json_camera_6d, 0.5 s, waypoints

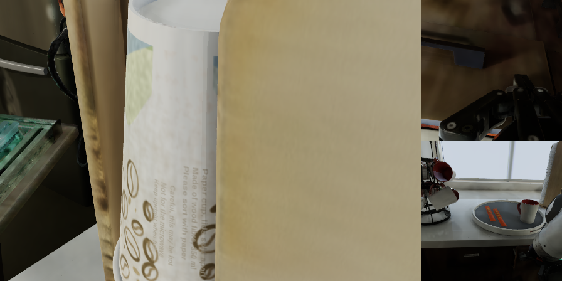R -6 70 957, 39 90 17, 54 -38 75, 0. Camera 483, 0 -85 -53
{"arm": {"position": [-0.006, 0.070, 0.957], "rotation": [-0.742, 0.199, 0.640, 0.544, -0.378, 0.749], "gripper": 0.000}}

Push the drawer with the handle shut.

{"arm": {"position": [0.004, 0.073, 0.944], "rotation": [-0.750, 0.224, 0.623, 0.524, -0.375, 0.765], "gripper": 0.000}}
